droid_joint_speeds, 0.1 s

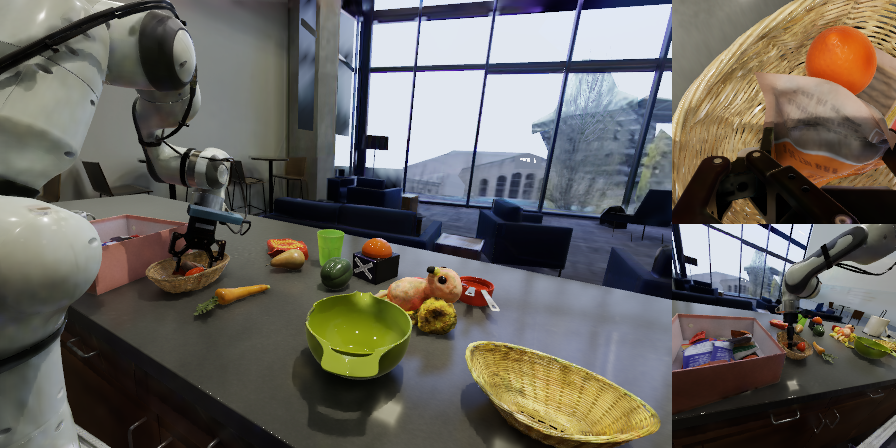R joints 12 28 14 -106 1 113 -33, 483 249 27, -37 -5 -93, -79 54 29, 79. Camera -127 -444 382, 89 39 -23, 41 -91 4

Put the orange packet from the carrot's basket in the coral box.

[0.02, 0.02, 0.00, 0.04, -0.02, -0.04, 0.03, 0.20]
